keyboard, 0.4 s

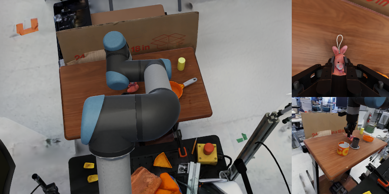R -63 1314 807, 16 98 7, 90 -18 39, 19. Camera 1364, 0 88 48, 100 0 0

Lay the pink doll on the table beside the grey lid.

> f3 x19
